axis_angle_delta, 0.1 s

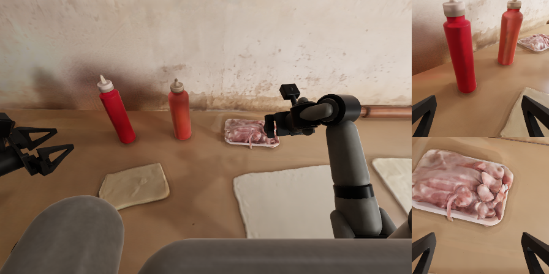R 535 -171 131, 61 10 -78, 15 -99 0, 89. L 431 446 184, 77 -60 -21, -62 -79 -1, 89. Base. Camera 65 61 572, 70 0 -72, 0 -100 0

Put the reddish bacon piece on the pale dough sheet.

right gripper: 8.9
left position: 0.0 0.0 0.0; rotation: 0.11 -0.32 0.94 0.1; gripper: 8.9
base: 1.0 0.0 0.0
